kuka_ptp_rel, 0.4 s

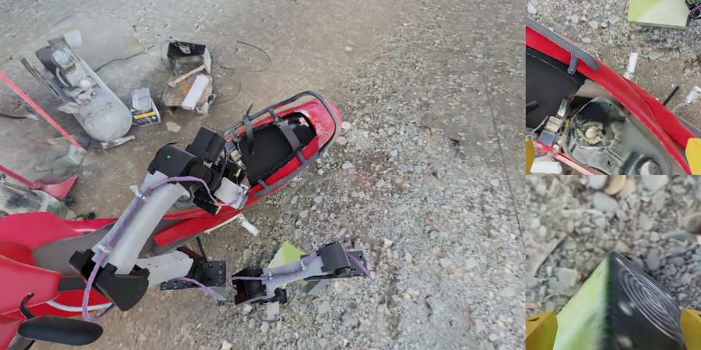R joints 98 202 85 27 -5 -82, -45 -28 133, -8 -2 -100, -1 100 -2, 76. L joints -33 66 76 -80 7 91, 180 91 833, 21 -28 -93, -78 52 -34, 93. Camera -167 -9 1467, 52 -1 -85, -6 -100 -3

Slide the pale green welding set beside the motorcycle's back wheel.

R: PTP_REL {A1 -5.84, A2 -0.04, A3 -0.23, A4 0.24, A5 0.68, A6 -2.33}
R: GRIP(75.0)
